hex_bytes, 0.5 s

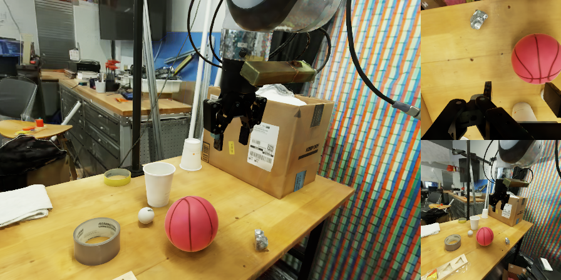R 59 160 495, 1 99 11, -82 7 -57, 59. Camera 407, 3 30 95, 100 -10 0

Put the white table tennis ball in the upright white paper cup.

5F39E69287D38478CC4DA
